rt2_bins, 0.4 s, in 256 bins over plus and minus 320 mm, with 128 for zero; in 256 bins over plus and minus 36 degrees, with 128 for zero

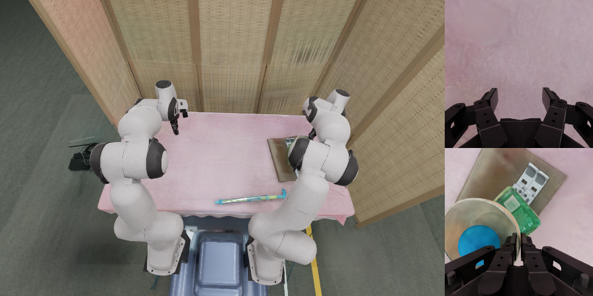R 588 -491 171, -12 12 -98, 73 -67 -17, 6. L 559 276 217, 0 0 -100, -95 -31 0, 60. Camera -171 -36 1248, 52 4 -85, 8 -100 1

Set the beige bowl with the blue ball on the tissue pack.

0 128 128 122 128 128 128 255 128 128 128 128 128 128 76
